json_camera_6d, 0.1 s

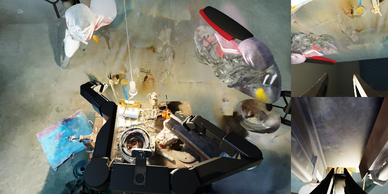R 276 200 1201, -27 28 92, -71 59 -39, 13. L -325 -94 1334, 36 -14 92, -85 -45 26, 35. Camera 1446, 1 -54 -84
{"right": {"position": [0.276, 0.200, 1.201], "rotation": [0.651, 0.758, -0.036, -0.709, 0.590, -0.385], "gripper": 0.013}, "left": {"position": [-0.325, -0.094, 1.334], "rotation": [-0.381, 0.879, 0.286, -0.851, -0.454, 0.264], "gripper": 0.035}}

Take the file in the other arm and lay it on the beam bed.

{"right": {"position": [0.280, 0.219, 1.218], "rotation": [0.644, 0.762, -0.065, -0.719, 0.574, -0.393], "gripper": 0.000}, "left": {"position": [-0.327, -0.080, 1.360], "rotation": [-0.448, 0.844, 0.295, -0.806, -0.524, 0.276], "gripper": 0.035}}
